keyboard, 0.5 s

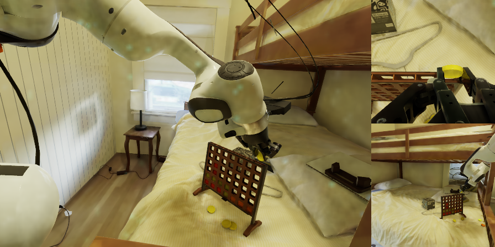R 264 264 534, 47 77 43, 66 1 -75, 30. Camera 641, 2 30 95, 100 -5 0

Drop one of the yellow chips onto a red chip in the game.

> a1 f11 x30
